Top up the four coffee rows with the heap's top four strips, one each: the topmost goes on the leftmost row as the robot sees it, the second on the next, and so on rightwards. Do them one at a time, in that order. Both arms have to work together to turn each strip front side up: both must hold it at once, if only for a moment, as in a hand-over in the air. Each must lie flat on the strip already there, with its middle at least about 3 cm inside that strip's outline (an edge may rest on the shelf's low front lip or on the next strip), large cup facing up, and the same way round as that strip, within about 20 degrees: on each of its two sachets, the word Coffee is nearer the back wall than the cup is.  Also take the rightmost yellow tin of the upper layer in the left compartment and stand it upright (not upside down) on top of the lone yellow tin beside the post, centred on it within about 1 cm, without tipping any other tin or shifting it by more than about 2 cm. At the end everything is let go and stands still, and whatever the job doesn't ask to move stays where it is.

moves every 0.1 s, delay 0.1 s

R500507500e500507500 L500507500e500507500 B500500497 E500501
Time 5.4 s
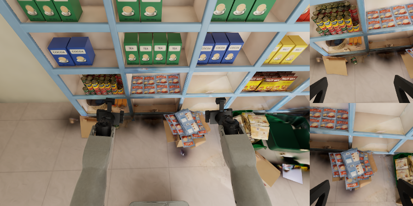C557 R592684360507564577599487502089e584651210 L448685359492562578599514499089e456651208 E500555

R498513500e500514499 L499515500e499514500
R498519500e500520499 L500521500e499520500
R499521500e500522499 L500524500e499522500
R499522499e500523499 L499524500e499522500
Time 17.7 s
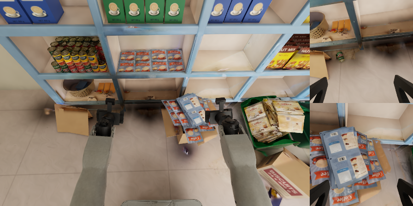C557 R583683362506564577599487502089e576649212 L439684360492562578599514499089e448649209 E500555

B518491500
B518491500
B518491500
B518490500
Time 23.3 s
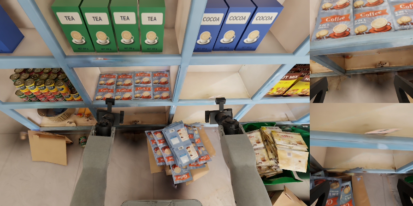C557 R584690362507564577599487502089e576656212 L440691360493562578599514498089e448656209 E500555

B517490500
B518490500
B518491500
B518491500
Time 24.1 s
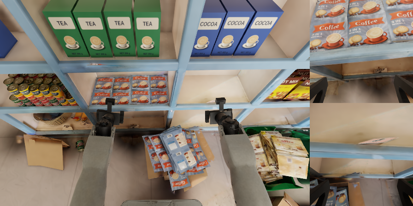C556 R588685361507564577599487502089e580651210 L445686359493562578599514498089e452652208 E500555

hold
hold
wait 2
R489508495498498500500 L489500500502498500500
R477514489496497501500 L479498500504496500500
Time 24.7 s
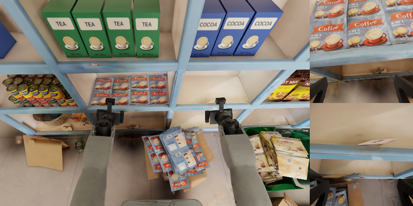C556 R588686360507564576599487502089e580652210 L444686359493562578599514498089e452652208 E500555

R469519485494496501500 L471496500505495500500
R469521483493496501500 L471497498505495500500
R470519485494496501500 L475499497504496499500
R470518485495496501500 L474499498504496499494
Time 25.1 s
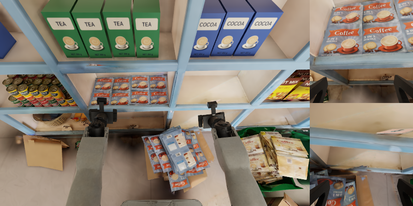C556 R576691356502570572599488508089e577651209 L433683360488557582599513506089e450651208 E500555

R469519484494496501500 L472497499505495500494
R470520484494497501500 L471497499505495500500
R469519485494497501500 L472499499505495500500
R469520485494496501500 L472499499505495500500
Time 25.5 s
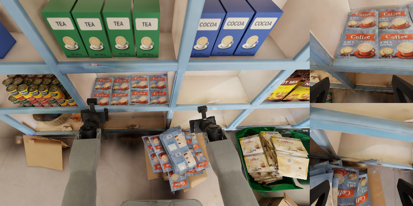C556 R564696351498574567598490514089e574651206 L422680360483551585598511513083e449651207 E500555

R470520485494496501500 L472499499504495500500
R471520484494496501500 L472498498504495499495
R469520484494496501500 L472498499505495499495
R469519484494496501500 L472497499505495500500
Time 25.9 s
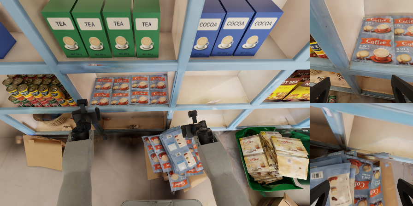C556 R553703345494579561597491521089e571651205 L410679360477545586597510521080e449651207 E500555

R470521485493496501500 L473498499505495500500
R470522485492496501500 L472497500505495500500
R472522486493495501500 L472498500505495500500
R477520491495496501481 L469497500505495499494
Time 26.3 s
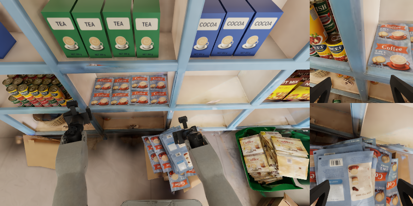C556 R541712338490585552596495527089e568651205 L399678359471539587596508528078e448651208 E500555

R485518495496497501481 L465494501506494499494
R491513498497499500490 L473495501505495500500
R496512500497498500481 L475496501505496500500
R497512501497498501481 L475497501505496500500
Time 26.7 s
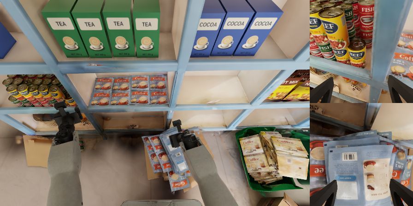C556 R535718335487588546595497531065e567651206 L387676358465533588593505536072e446651210 E500555

R498513501498498500490 L473497500504496500500
R500508501 L484497501503498500500
R500507501499499500480 L488497502503498500495
R500507501498499501480 L488498501503498500495
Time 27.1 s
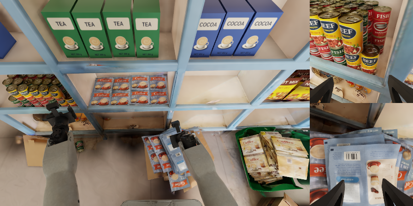C556 R534721335486589544594498533045e567651208 L379675358461529587591503540071e445650212 E500555

R501507501499499500490 L487499501502498500500
R501506502 L488499500502498500500
R500506501499499500500 L491499501
R500505500 L492499501502499500500
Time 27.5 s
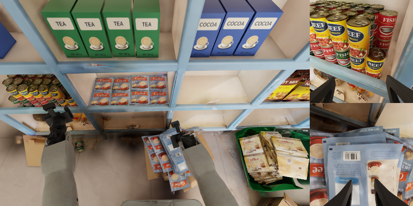C556 R534723335486589542594499534029e568651209 L375674358459526587590501543068e445650213 E500555

R501504501 L491499501502498500500
R501504501 L491499501
R500505500499499500500 L493499501
R500503501 L495499501
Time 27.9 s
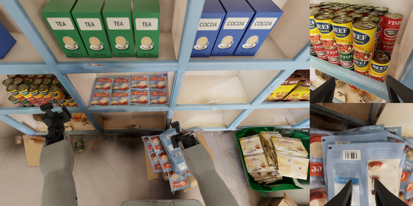C556 R534725335485590542594499535029e568651210 L372674358457525587590500544068e444650214 E500555

R501502502 L497500500
R501501502
hold
hold
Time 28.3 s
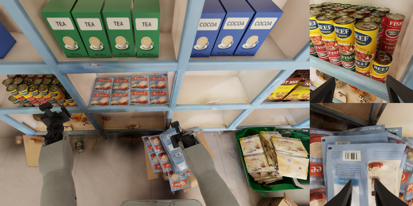C556 R534725336485590541594499535029e568652211 L371673358457525587590500544068e444650214 E500555

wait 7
R500504500
R501506501
R501508502500499500500
R501508503
R501507503
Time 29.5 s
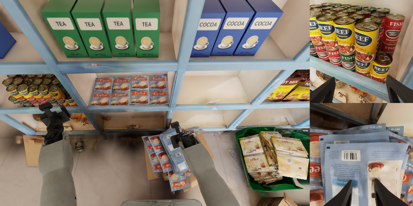C556 R534727336485590541593500536029e569651212 L371673358457525587590500544068e444650214 E500555

R501506503500499500500
R500507503
R501506503500498500500
R501507502
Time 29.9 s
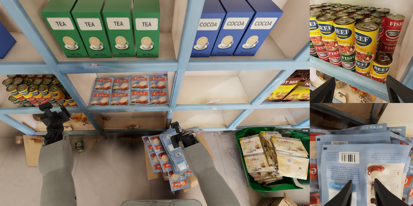C556 R535729337484590540593500537029e569651214 L371673358457525587590500544068e444650214 E500555

R501508501
R501507501
R500507500
R499507501
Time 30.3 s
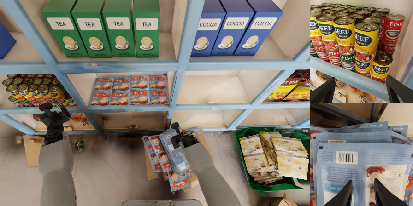C556 R535732337484590540592500538029e570651215 L371673358457525587590500544068e444650214 E500555

R499507501
R499508500
R499508500
R499508500
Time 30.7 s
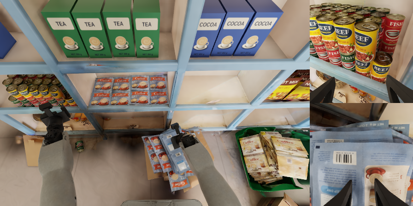C556 R535734337483590540592500538029e570651215 L371673358457525587590500544068e444650214 E500555

R500500500
R500500500
hold
R499502499
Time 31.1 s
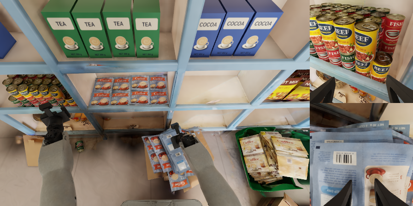C556 R535734338483590540592501538029e570651216 L371673358457525587590500544068e444650214 E500555

R499502499
R498496503500502500500 L497502509
R498490506500504500500 L493503518501499500500
R491491517 L490502529
R487494528 L490500535
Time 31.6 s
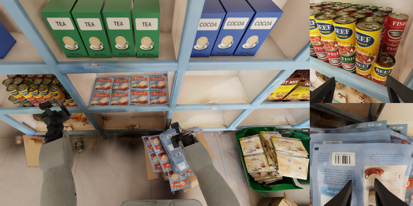C556 R535733339485591540593500536029e568651217 L369675362456525586589500545068e443650219 E500555

R485496535 L489500537
R485496538 L487500536500499500500
R489505525 L488500533
R493513512 L491500530
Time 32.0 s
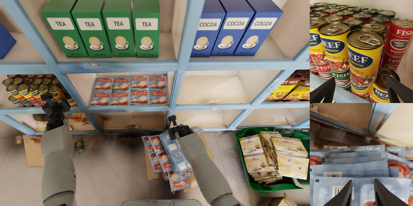C556 R531732351485590540594500535029e564650227 L365676375456525586589499546068e439647232 E500555

R498514500 L494500522
R500514492 L496500515
R501507490e508503493 L497500512
R503504487e511504489 L497502512
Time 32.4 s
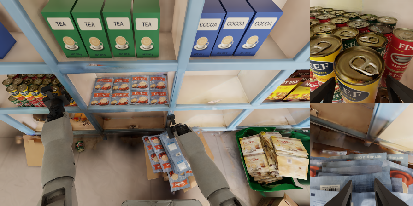C556 R530735352485590541594500535029e563650230 L362674384456524586589499546068e437644242 E500555

R506506480 L499502507
R512508476 L500501503
R511507475 L501501501500500500460
R510507474 L501501500500500500460
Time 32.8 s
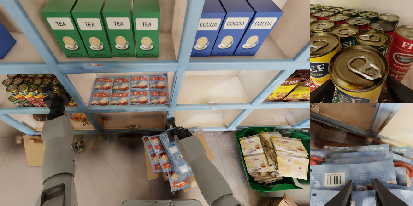C556 R531735347484589542594500535029e566651225 L361676385455525586589499546060e436643244 E500555

R510507474 L501501501500500501460
R510507474 L501501500500500501460
R508504480 L501501500500500500460
R505502486 L501501500500500500460
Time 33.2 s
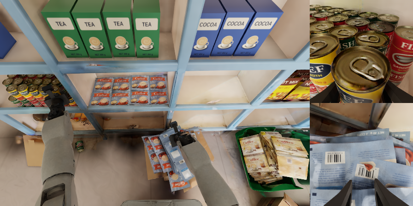C556 R533735340484589542593500535029e568651218 L362676386456525586589499546050e436643244 E500555

R503493492499502502500
R502484496501503505500
R503479490502506511500 L500499500
R503477484503509516500 L500496500
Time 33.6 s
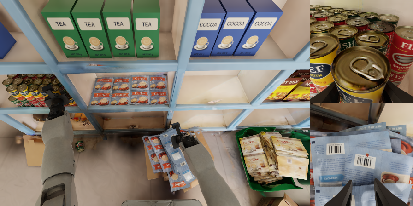C556 R535731337481588543595505532029e569651212 L362676386456525586589499546050e436643244 E500555

R509487468504512521500 L500493500
R510498455504514524500 L501490500
R511504445503514526505 L505491502501509500490
R511503443503515527505e497489437 L510493503501519500490
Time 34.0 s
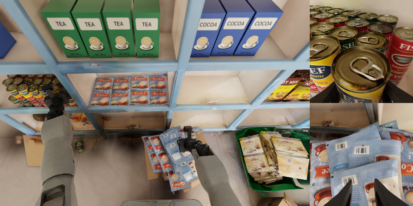C556 R540724329465578553594530518030e569650196 L363674386458526587590499544050e435643243 E500555

R512501444504516528505e497487441 L509496501501524501490
R516499447505516527500 L503495499501524502490
R516500448504516526500 L503496499501522502490
R512501449503515525500 L505496501501519501490
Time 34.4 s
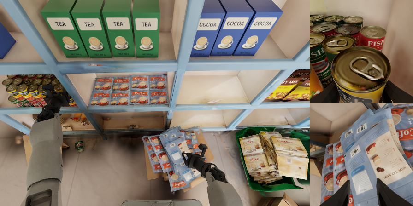C556 R547723310452557566578563502035e568645176 L370674387490525596599499511050e426641239 E500555

R509500452504514525500e493485463 L507494503502516501490
R510500453504514525500e497485467 L506494504501515501490
R513505453503514525506 L501494504501508500490
R517507456503515524506 L495493503
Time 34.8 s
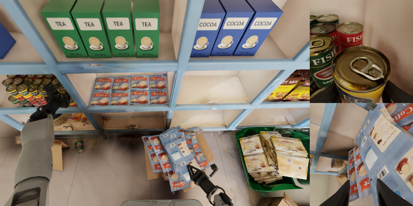C556 R551720293449532580548588495036e564640163 L375675387513526596599499487050e418638240 E500555

R513516460503514522500 L496493503
R505520465503511520500e502499495 L499496502
R504528473501509516500e509504504 L499496502
R507529480502507513500 L499496502
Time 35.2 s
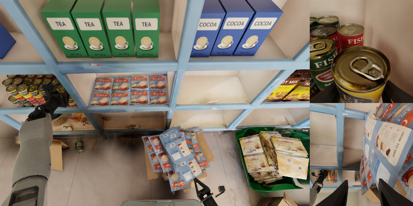C556 R555725277458514590517598493040e561637159 L374674387513526596599499487050e417637241 E500555

R512527489502507510500 L499497502
R507523495502506509500 L499497501
R502512499501503505500e506507511 L499498501
R500505502e507503503
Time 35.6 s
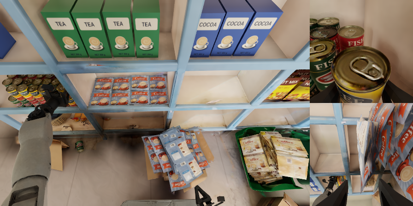C556 R559735272464506593502600494040e563640164 L374673387513525596599499487050e417637241 E500555

R500500502
R505501501
R503501500
hold
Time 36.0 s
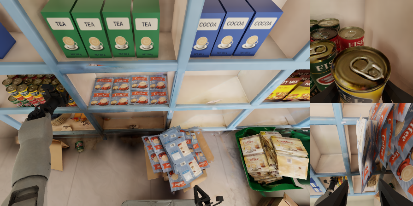C556 R558735272464506593501600494040e564641165 L374673387513525596599499487050e417637241 E500555

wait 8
R505500508500495500500 L500503502
R510500515500490500500 L500504503
R507500523501493499500 L501506504
R501499529501498499500 L502507504
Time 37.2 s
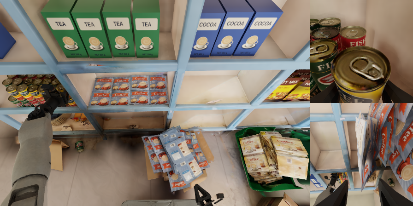C556 R560735275458506590502600494040e567642166 L373674388513524596599499487050e417637242 E500555

R489500528 L502508503
R480500526 L503509501
R486500516501499501460e499505510 L503506500500501500520
R493501506501499501460e503503504 L504505500500501500520
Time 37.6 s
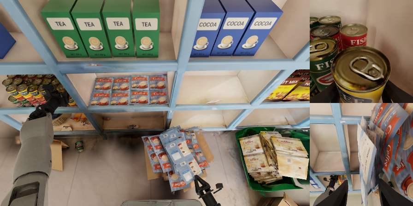C556 R559734286457505590503600495033e569644172 L373675389512524596599499487051e417636244 E500555

R498502500500500500474 L504503501500500500518
R503503498499501500494 L504505500
R502502498 L503507498
R501504497 L503508498
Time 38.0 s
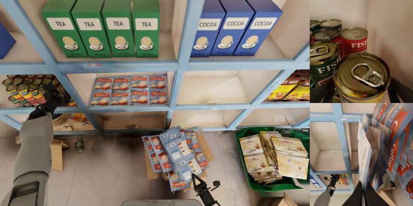C556 R556734287456504590502600496004e569645173 L373674389512523597599500487068e417636244 E500555

R500503498 L502506498
R500493499501499499497 L502505499
R500484499503498498497 L502504499
R499473499505496497497 L501503494
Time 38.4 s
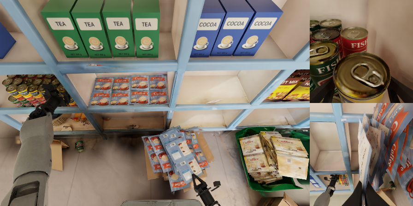C556 R557732287456505590503600496004e569644172 L373674389512523597599500487068e417636244 E500555

R499467500507495497497 L499502488
R497463504508496497497 L497502480
R493464507507496497497 L496504475
R489466509513491493497 L496504470
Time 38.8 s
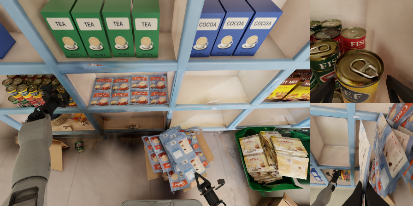C556 R558721287452501588508600503004e572642166 L373673385512522597599500487068e417638239 E500555

R487469510520487490497 L496502467
R491471514523485488497 L495500463
R493470520523486487497 L495499460
R490467523524485487497 L496500462
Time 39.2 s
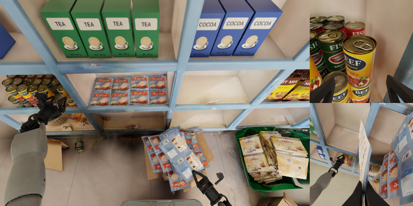C556 R552710289437489577520593530004e579642168 L371672373512522597599499488068e417640227 E500555

R486466522524485487497 L497500466
R485466522523485488497 L499502481
R486466522523485488497 L500502493
R486467522524485488497
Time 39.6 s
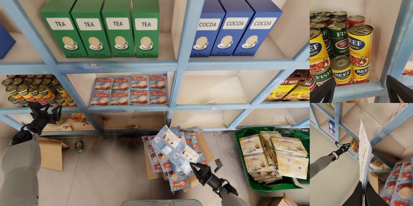C556 R546699296420481557526575561004e589644178 L369673361512523597599500488068e416642215 E500555

R486466522524485487497
R486466522524485487497
R487466520524484488497
R487467521523484488497
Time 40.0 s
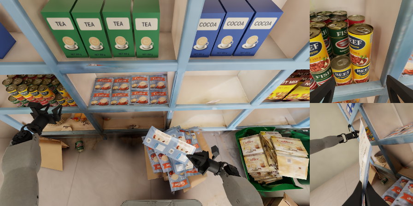C556 R541687303407483533522546586004e597645189 L370673362512523596599499488068e416642216 E500555

R486467522523485487497
R488469520521486489497
R490472517519488491497
R491478514516490492497
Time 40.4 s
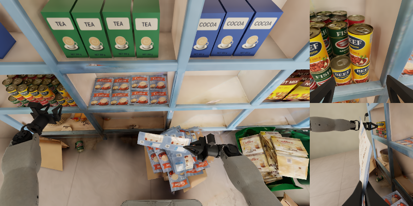C556 R536676309401493510509516598004e604645202 L370673362512523596599499488068e416642216 E500555

R491480511513491493497
R494487507508494496497
R498493504503497499497
hold
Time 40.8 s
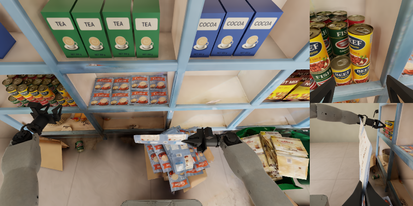C556 R533670313400501500500500600004e606645209 L370672362512523596599499488068e416642216 E500555

hold
hold
hold
hold
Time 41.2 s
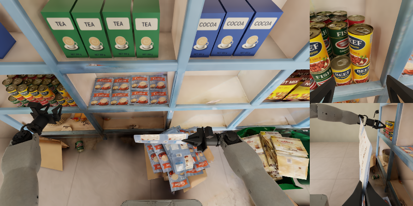C556 R533670313400501499499500600004e606645210 L370672362512523596599499488068e416642216 E500555

hold
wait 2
L514501491501507499500
L529501482502514497500
L540500473504519496496
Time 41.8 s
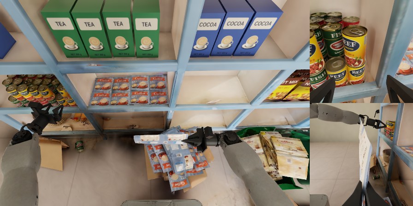C556 R533670313400501499499500600004e606645210 L374671361519522596598498481068e416641214 E500555

L544505466504521496500
L547506464504521496494
L548504465504521495500
L548501467505522495495
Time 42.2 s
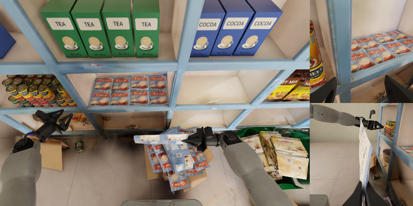C556 R533670313400501499499500600004e606645210 L393671348549514586587493452063e415641207 E500555

L547501468505522495500
L546501468505521496495
L546501468505521495500
L547502467505522495495
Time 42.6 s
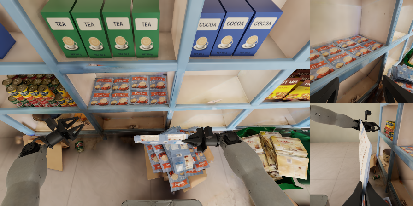C556 R533670313400501499499500600004e606645210 L413670335575503566566492426057e415641203 E500555

L546502468505522495500
L546501469505521495495
Re505499500 L547500470505521495500
Re505499500 L548500473505522495494e493498507
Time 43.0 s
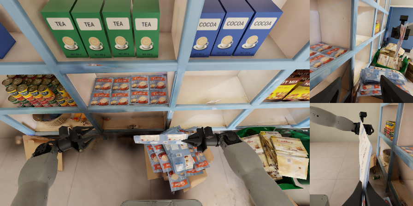C556 R533670313400500499499501600004e607644210 L433671321592494538538493408051e415641203 E500555

L550499476506523494500e490497513
R501500502 L544500484504517497500
L534498494503507499500
L539499497502505499500e496499504
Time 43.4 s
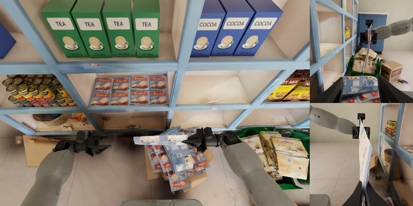C556 R533670312400501498498501600004e607644210 L453670312598486511511497401046e415641206 E500555

L545501497502507498500e494499509
L542502498502507499500
L534497505503504499500
L533497506503502499500e501502511
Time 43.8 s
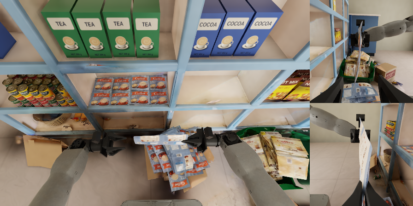C556 R533670313400501498498501600004e608644210 L469671310599484502502498400046e415641208 E500555

L536499502e499501507
L531500499
L525500502
L517501501500500500460
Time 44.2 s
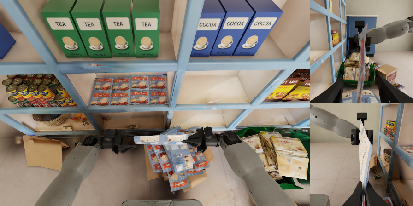C556 R533670313400501498498501600004e608644210 L482670312599483500500500400046e416642211 E500555

L510501499500500499460e500501501
L503500501501499500469e497500501
L499500501501500501490
R499502501
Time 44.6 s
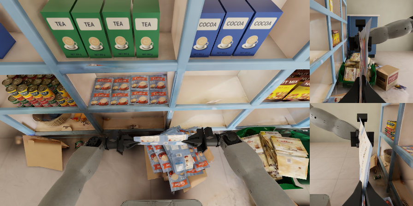C556 R533670312400501498498501600003e608644210 L486670312598482501501500400003e417642211 E500555

R500502500
R500502500
R500502500
R500502500
R500502500500500500533
R500502500500500500533
R500502500500500500524
